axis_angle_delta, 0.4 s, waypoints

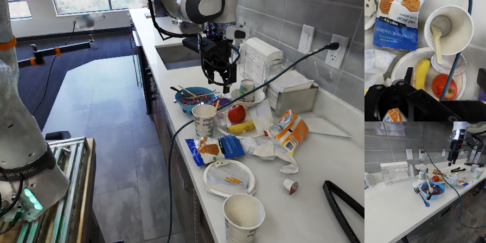R 569 164 197, 0 0 -100, -25 97 0, 85. Camera 300 -542 560, 16 82 -55, 97 -22 -5

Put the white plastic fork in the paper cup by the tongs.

position: -0.1 -0.1 -6.3; rotation: 0.06 0.12 0.99 1.8; gripper: 3.4
